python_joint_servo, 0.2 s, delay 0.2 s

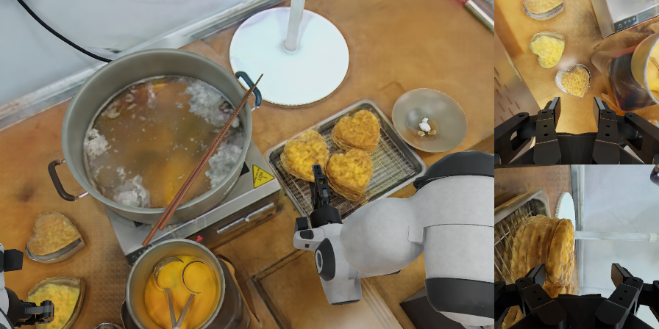R joints 55 45 -7 -135 -107 104 45, 467 -195 130, 91 -39 -15, 14 -4 99, 80. L joints 4 -21 7 -140 3 120 -13, 421 458 422, 0 0 -100, -39 -92 0, 40. Camera 196 171 1182, 34 -20 -92, -51 -86 0
right.servo_j([0.959, 0.785, -0.121, -2.353, -1.865, 1.807, 0.787])
right.gripper.move(0.080)
left.servo_j([0.065, -0.359, 0.130, -2.447, 0.055, 2.091, -0.220])
left.gripper.move(0.040)

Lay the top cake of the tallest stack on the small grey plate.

right.servo_j([0.930, 0.799, -0.141, -2.339, -1.932, 1.843, 0.808])
